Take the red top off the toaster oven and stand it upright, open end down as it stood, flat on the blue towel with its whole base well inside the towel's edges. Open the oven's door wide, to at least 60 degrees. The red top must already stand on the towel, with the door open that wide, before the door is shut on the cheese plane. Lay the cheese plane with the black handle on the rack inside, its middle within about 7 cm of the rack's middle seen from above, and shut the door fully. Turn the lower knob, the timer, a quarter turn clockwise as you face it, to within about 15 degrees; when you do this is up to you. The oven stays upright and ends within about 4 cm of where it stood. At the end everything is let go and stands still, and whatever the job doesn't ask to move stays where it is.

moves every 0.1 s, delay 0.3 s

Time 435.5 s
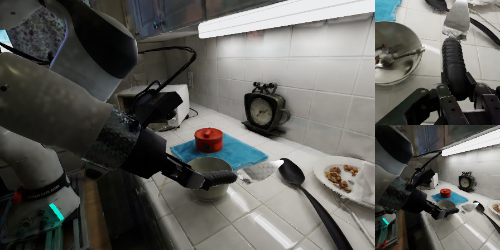C523 R508564328567568529554481418026e379461361

R478499541505488501490
R476498545505486501490
R480498537505489500490
R479497538505488500490
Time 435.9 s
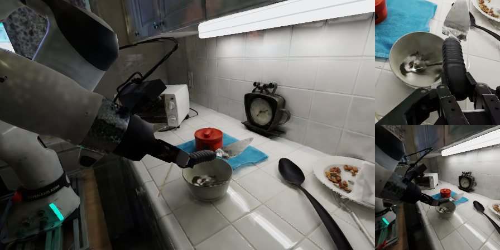C523 R500561341563566541566483427026e368461360

R478497539505487500490
R476497544505485500490
R480498535504488500490
R479499536504488499490
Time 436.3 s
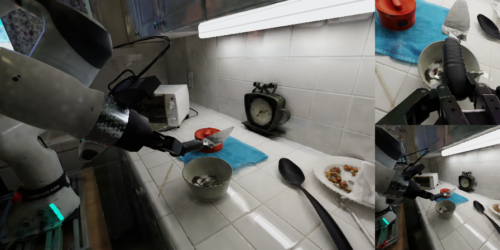C523 R495560352557564551575485436026e362462360

R478499538504486499490
R475499543505484499490
R481500533504488500490
R480500535504488500490
